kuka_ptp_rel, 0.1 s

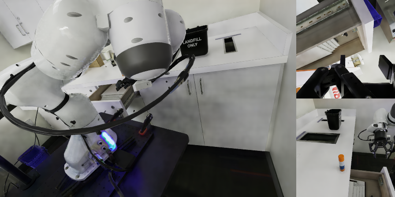R joints -89 74 63 -151 -33 145 -68, 349 177 12, -16 83 -54, -93 6 37, 58. Camera -161 -500 374, 62 59 -51, 52 -80 -30

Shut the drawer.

PTP_REL {A1 -1.86, A2 -2.00, A3 -2.32, A4 -2.71, A5 0.26, A6 0.71, A7 0.64}
GRIP(58.3)
